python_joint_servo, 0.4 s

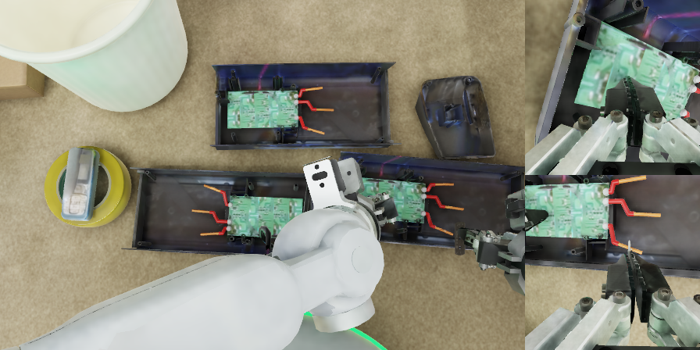R joints -28 34 -62 90 105 -7 24, 335 -252 84, 28 18 -94, -8 -98 -21, 0. L joints 30 -86 58 -55 -115 -2 -34, 386 -138 29, 29 -33 -90, 22 -89 40, 0. Camera 301 1 713, 18 4 -98, 0 -100 -4
right.servo_j([-0.490, 0.587, -1.082, 1.570, 1.825, -0.122, 0.422])
right.gripper.move(0.000)
left.servo_j([0.518, -1.498, 1.013, -0.965, -2.016, -0.032, -0.593])
left.gripper.move(0.000)

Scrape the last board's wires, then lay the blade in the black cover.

right.servo_j([-0.516, 0.565, -1.039, 1.610, 1.816, -0.132, 0.446])
left.servo_j([0.520, -1.497, 1.015, -0.959, -2.018, -0.028, -0.600])
